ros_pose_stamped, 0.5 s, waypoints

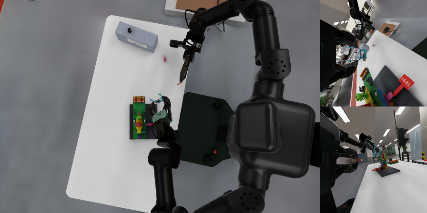R 301 -219 172, 10 99 -12, -19 -10 -98, 9. L 405 -83 204, 32 -72 -62, 70 62 -36, 57. Camera 368 57 1193, 2 -11 -99, -98 -22 1
right_pose: {position: {x: 0.3008, y: -0.2187, z: 0.1715}, orientation: {x: -0.741, y: 0.104, z: 0.027, w: 0.662}}
right_gripper: {position: 0.0089}
left_pose: {position: {x: 0.4046, y: -0.0834, z: 0.2044}, orientation: {x: 0.298, y: 0.850, z: -0.316, w: 0.299}}
left_gripper: {position: 0.0570}

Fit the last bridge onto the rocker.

right_pose: {position: {x: 0.3372, y: -0.1461, z: 0.1969}, orientation: {x: -0.674, y: 0.193, z: 0.143, w: 0.699}}
right_gripper: {position: 0.0000}
left_pose: {position: {x: 0.4046, y: -0.0834, z: 0.2045}, orientation: {x: 0.297, y: 0.850, z: -0.316, w: 0.299}}
left_gripper: {position: 0.0160}
